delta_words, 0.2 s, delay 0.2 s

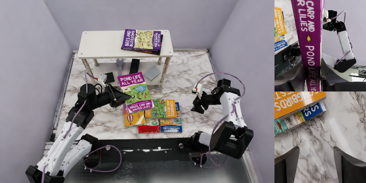R 345 822 371, -60 75 29, 43 0 90, 64. L -43 642 329, 84 20 51, 24 -97 -1, 22. Camera 945, 0 87 49, 100 0 0

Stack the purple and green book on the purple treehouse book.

R right 0 open 1 L right 9 up 113 away 20 tipaway 4 ccw 13 tipright 8 close 22
